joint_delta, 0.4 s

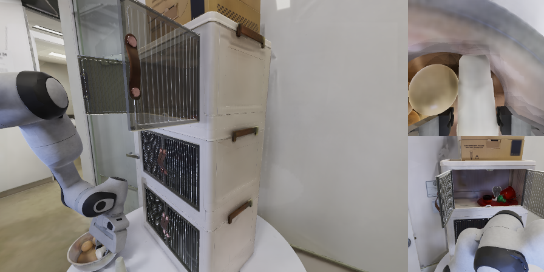R joints 46 57 -13 -111 44 144 49, 412 256 48, -34 3 -94, -14 -99 2, 46. Camera 82 -322 629, 90 40 -20, 41 -91 1

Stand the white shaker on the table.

R500500501500500500500468
